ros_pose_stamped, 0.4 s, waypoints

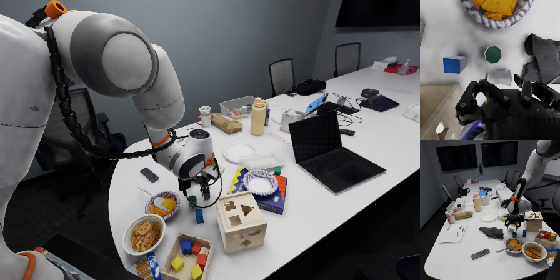R 517 -106 37, 9 9 -99, 82 55 12, 74. Camera 33 -380 683, 76 35 -55, 38 -92 -7
pose: {position: {x: 0.5169, y: -0.1058, z: 0.0371}, orientation: {x: 0.469, y: 0.881, z: 0.060, w: 0.016}}
gripper: {position: 0.0740}

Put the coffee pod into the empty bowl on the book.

pose: {position: {x: 0.5276, y: -0.1086, z: 0.0258}, orientation: {x: 0.465, y: 0.883, z: 0.062, w: 0.031}}
gripper: {position: 0.0744}
